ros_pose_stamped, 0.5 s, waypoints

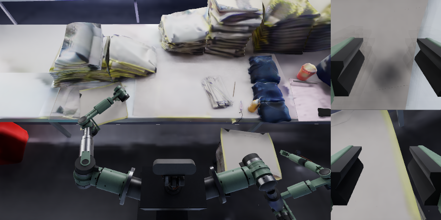R 229 -829 59, 58 -3 -81, -33 -92 -20, 43. L 733 409 31, 39 14 -91, 34 -94 0, 49. Camera -165 28 1320, 52 0 -86, 0 -100 0
right_pose: {position: {x: 0.2288, y: -0.8288, z: 0.0588}, orientation: {x: -0.934, y: 0.189, z: -0.301, w: 0.046}}
right_gripper: {position: 0.0432}
left_pose: {position: {x: 0.7329, y: 0.4086, z: 0.0312}, orientation: {x: -0.963, y: -0.170, z: -0.208, w: 0.038}}
left_gripper: {position: 0.0487}

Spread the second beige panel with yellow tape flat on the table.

right_pose: {position: {x: 0.2289, y: -0.8288, z: 0.0587}, orientation: {x: -0.934, y: 0.189, z: -0.301, w: 0.046}}
right_gripper: {position: 0.0445}
left_pose: {position: {x: 0.7331, y: 0.4094, z: 0.0239}, orientation: {x: -0.962, y: -0.171, z: -0.210, w: 0.036}}
left_gripper: {position: 0.0503}
